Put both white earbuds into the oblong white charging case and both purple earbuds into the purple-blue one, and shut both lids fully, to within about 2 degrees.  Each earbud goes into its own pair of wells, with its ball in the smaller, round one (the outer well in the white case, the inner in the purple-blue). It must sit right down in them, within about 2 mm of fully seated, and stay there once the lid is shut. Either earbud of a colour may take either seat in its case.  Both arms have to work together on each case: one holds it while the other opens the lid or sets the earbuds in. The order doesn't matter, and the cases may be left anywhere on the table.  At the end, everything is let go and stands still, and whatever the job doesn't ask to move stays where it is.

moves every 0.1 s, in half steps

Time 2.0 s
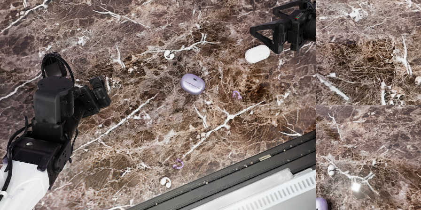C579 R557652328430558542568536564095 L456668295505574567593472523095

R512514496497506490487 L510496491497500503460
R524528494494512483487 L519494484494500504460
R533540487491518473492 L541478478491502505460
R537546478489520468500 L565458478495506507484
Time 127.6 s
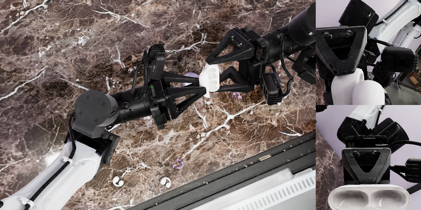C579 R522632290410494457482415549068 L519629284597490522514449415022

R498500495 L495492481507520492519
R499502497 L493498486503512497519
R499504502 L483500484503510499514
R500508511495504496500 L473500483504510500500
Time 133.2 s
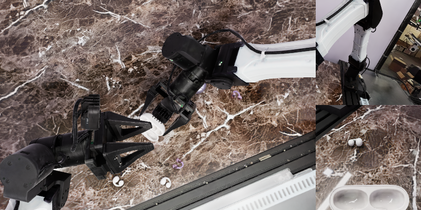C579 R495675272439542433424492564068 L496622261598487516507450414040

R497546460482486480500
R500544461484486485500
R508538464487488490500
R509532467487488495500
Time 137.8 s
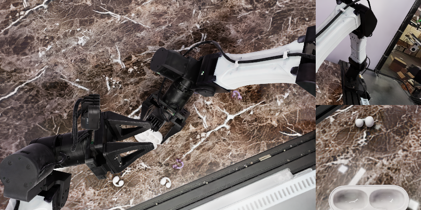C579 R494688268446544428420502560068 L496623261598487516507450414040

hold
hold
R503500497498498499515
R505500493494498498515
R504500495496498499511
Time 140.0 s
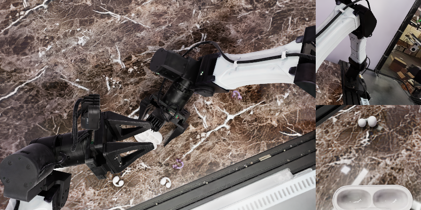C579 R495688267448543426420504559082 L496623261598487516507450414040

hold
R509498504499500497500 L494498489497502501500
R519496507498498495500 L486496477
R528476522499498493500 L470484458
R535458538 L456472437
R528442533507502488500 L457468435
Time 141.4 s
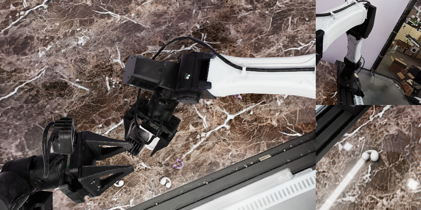C579 R487670258458563434416501555064 L488617252598487517508451413040

R481548462527506474491 L499502491
R484560470525506475491 L500502496
R486550477523506481491
R486534481520506487491 L501504503
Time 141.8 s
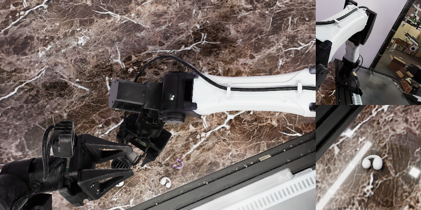C579 R484675252464571440416503554052 L488617251598487516507451413040

R486524486517506490491
R489520489514506491492
R489522489514504493495
R494524489512504492500
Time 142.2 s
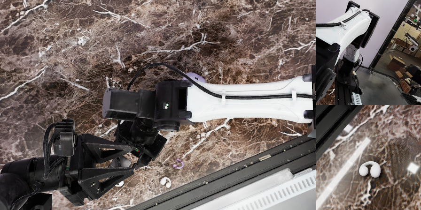C579 R481676250465574442416502554043 L488618251598488516508449414040

R494524489512504492500
R493518491509504495500
R493512495508504497500
R496510499507504499500
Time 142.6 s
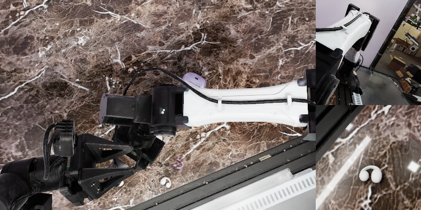C579 R481677248466575443416502553043 L488618251598488516508450414040

R496510500507504499500
R496510500507504499500
R496510500507504499500
R497510501507504499500
R497510501507504499500
R498510499505504498500
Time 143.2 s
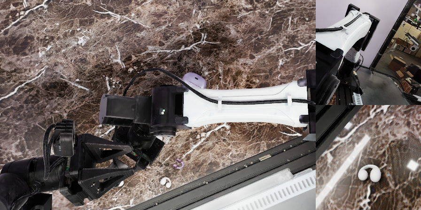C579 R481677249466576444416502554043 L488618251598488516508450414040

R498508499
R498506499
R497504501
R497502501
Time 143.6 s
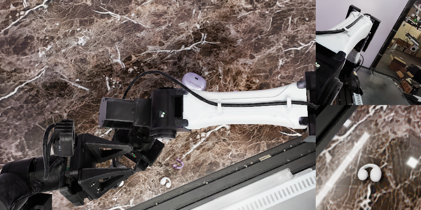C579 R481678248466577446417502555043 L488618251598488516508450414040

hold
hold
R497496501
R497496501
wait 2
R506500500505504498500 L499492502496500500500
R516504502510510496500 L500486504491500501500
R542504502520522488500 L500462504489500500500
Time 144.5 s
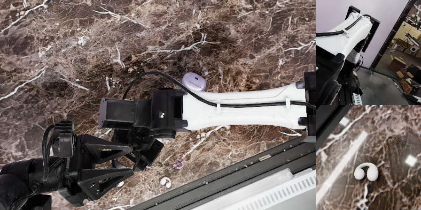C579 R481680249466578448418502557043 L488617251598488516508449414040

R570498498528530483500 L502440505489500500500
R584468488530530484500 L501432507496500500500
R577436486529528492500 L501440507
R565432487526526495500 L501462509494500500500
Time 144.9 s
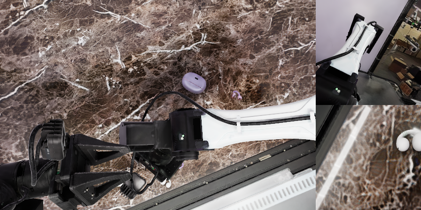C579 R494682245472588462425504566043 L488608251598487517508451413040

R562450495520524493500 L501480509493500501500
R559470498517522490500 L501486509497500501500
R560482500513518488500 L500484506
R556482501511516489500 L500482504
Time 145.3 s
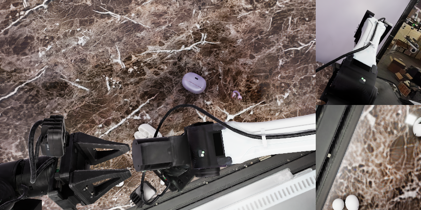C579 R501679243472592471430502572043 L488607251598488517509448415040

R549476500510512491500 L501482503504500500500
R538472502509510495500 L501482503
R536472501508508497500 L501482503
R538476502506506496500 L500482504
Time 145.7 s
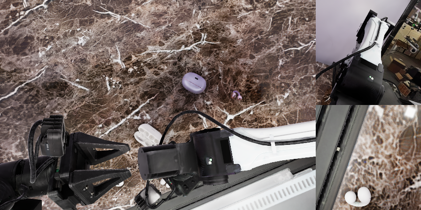C579 R504678241474593474433502574043 L488607251598488517509448415040

R540478501507506494500 L500484504
R539476500507506494500 L501486503
R533478503506506496500 L501492503
R530478501503504497500
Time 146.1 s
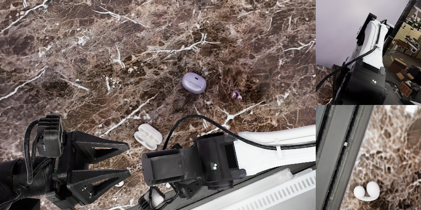C579 R506678240475594476435502576043 L488605251598487517509451414040

R523478503503502499500
R520478504
R520478504
R520478504
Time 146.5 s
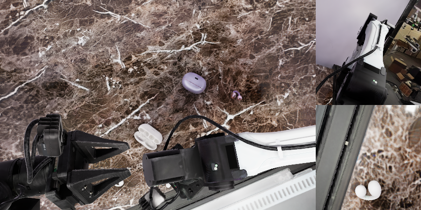C579 R506678240475594476435502576043 L488605251598488517509450414040

R520478504
R520478504
R517478505
R512486503
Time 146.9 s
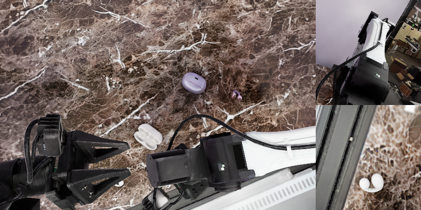C579 R508675241475594476435501576043 L488605252598488517509450414040

R507496503
R506508502
R504510501
R500508500
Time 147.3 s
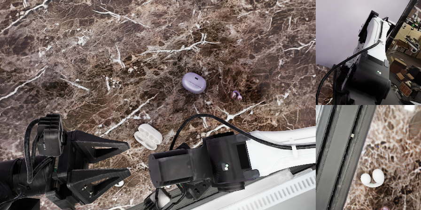C579 R509675241475594477435501576043 L488605252598488517509450414040

R498506499
R498506499
R498504499
R498504499
R498504499
R498504499
R498504499
R498504499
R498504499
R498504499
R504508500502496494500
R513514501505492487500
R507520499514480482500
R498522495520470478500
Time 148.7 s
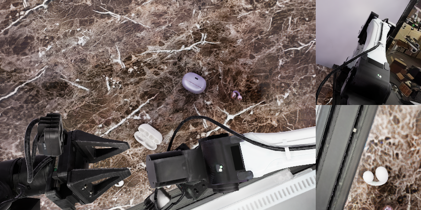C579 R509677241480596479433503574043 L488605252598488517509450414040

R490526494521464480500
R491530494523464479500
R495536496517472485500
R491532496511480494500
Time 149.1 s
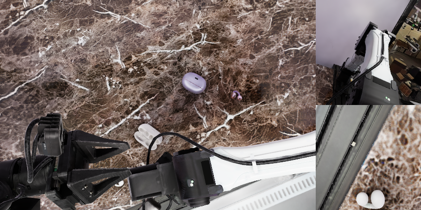C579 R505681238489598484424502565043 L488605252598488517509450414040

R491528494505488498500
R486516497504492501500
R484516496501494503500
R487514495501494503500
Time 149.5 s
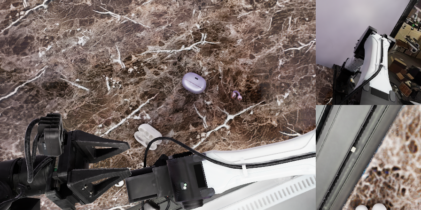C579 R504685238491599485422502563043 L488605252598488517509450414040

R489516496500496504500
R489516496500496504500
R491514496
R496520499
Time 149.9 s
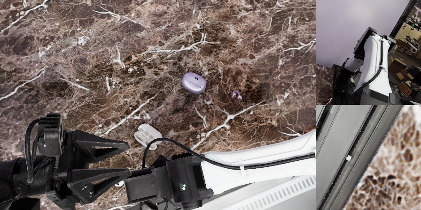C579 R503686237488598485422500562043 L488605252598488517509450414040

R503524499
R506524500
R510522502502496494500
R508518501502496494500
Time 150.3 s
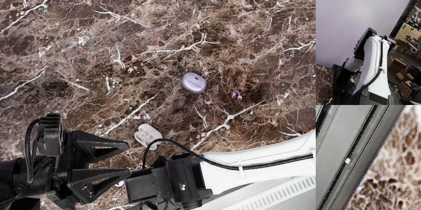C579 R503687237488598485422500562043 L488605252598488517509450414040

R506514500501496496500
R506512500
R506508502
R506506500501496496495
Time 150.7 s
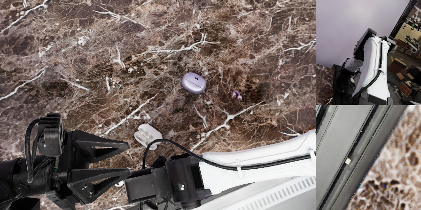C579 R503688237489598485421501562042 L488605252598488517509450414040

R506506502501498496495
R504506501501498496491
R502502501500500500491
R498496499500500500491
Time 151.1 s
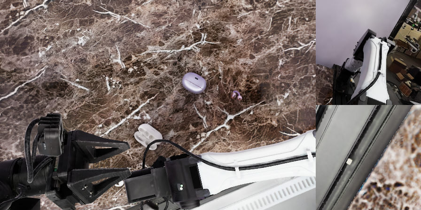C579 R503689237490598485421501561031 L488605252598488517509450414040

R498496499500500500491
R500496500500500500491
R498496499499500502491
R498496499499500502491
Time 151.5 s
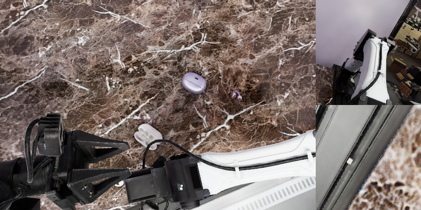C579 R503689237490598485421501561026 L488605252598488517509450414040

R498496499499500502495
R498496499499500502495
R498496499499500502495
R498496499500500500506
